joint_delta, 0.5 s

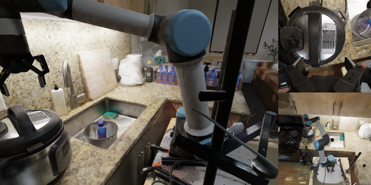R joints -153 -73 60 -76 -90 46, 474 398 499, -1 -1 -100, -32 -95 1, 85. Camera -6 681 661, 33 -87 -37, -93 -36 0

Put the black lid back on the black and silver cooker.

R500470518510501500501
